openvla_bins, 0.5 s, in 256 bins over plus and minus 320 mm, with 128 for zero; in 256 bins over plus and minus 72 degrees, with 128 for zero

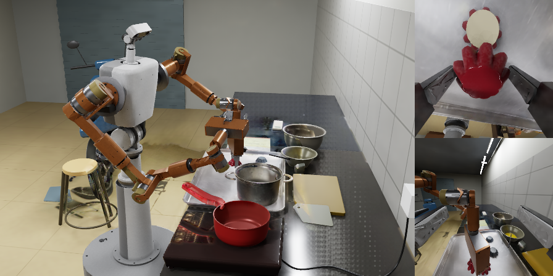R 114 -93 1748, 34 -48 81, 94 11 -33, 83. L 128 115 1971, 0 94 34, 15 33 -93, 63. Camera 848, 0 -94 -34

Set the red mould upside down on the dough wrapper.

128 128 128 128 128 128 254 138 132 131 128 128 128 182
